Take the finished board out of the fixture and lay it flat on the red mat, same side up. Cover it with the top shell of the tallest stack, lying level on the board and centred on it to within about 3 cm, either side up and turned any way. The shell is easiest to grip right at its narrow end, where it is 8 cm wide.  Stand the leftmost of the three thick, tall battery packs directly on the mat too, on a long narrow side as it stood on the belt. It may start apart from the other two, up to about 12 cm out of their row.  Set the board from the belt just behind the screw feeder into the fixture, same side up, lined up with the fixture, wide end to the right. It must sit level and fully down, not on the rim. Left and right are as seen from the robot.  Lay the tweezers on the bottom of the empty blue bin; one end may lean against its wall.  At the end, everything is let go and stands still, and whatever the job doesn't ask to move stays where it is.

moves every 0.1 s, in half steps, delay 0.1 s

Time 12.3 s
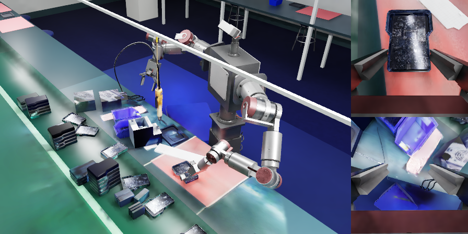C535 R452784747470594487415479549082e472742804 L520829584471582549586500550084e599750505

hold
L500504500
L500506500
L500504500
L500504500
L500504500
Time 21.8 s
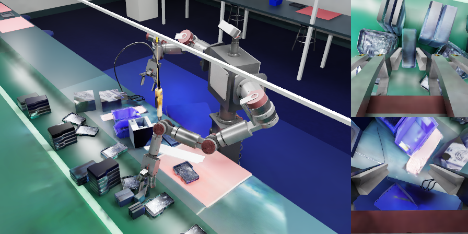C535 R452784747470594487415479549082e472742804 L461822546475591467421501561031e544755562

L529438541
L528448539e497494500
L523460533e495492494
L512478516
L504492505
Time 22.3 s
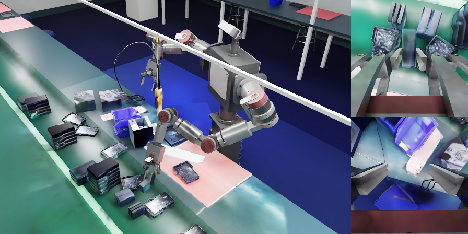C535 R452784747470594487415479549082e472742804 L467809554475591467421500561031e543754562

hold
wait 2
L495496507500502503490e498498501
L481486528498510507490e498496497
L468474556499520511490e496492495
L465470586500530516490e497492492
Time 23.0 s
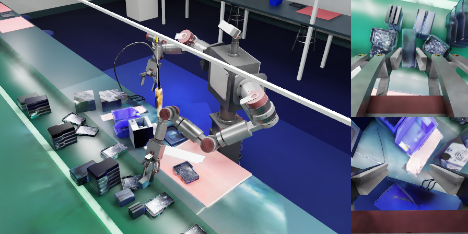C535 R452784747470594487415479549082e472742804 L465807558471590468424498565031e543753562

L475474614498538517490e497492490
L497492635496544511490e495490491
L525514645497548505490e497490492
L557536644496550498490e498494491
L586558629495550491490e499496493
